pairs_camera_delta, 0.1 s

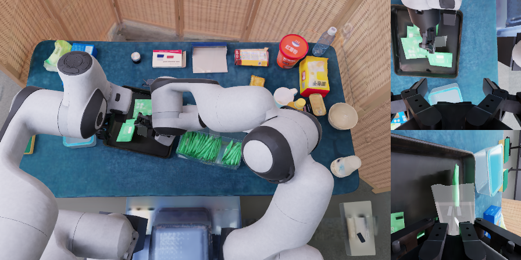R -221 -26 1133, -76 5 65, -61 -40 -68, 5. L -259 -26 896, -4 34 94, -13 93 -34, 85. Camera 1143, 2 -33 -94

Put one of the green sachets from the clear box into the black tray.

R: position x=-2 y=-1 z=+0 rotation rx=+0.2 ry=+0.2 rz=-0.1 grip=-4
